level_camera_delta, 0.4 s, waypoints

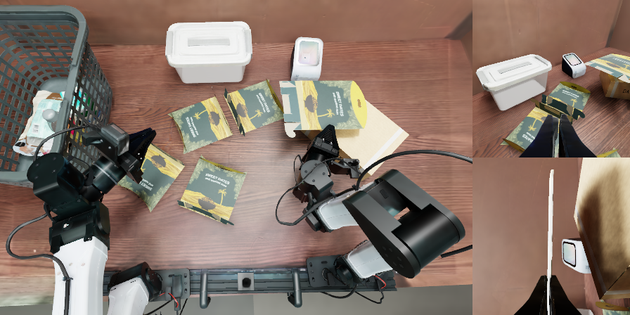R 242 649 302, 42 5 91, -5 100 -3, 2. L -179 527 233, 60 14 79, 80 -2 -60, 0. Camera 792, 0 94 33, 100 0 0

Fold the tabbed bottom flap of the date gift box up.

R463494513498452495498 L500500500500500500500
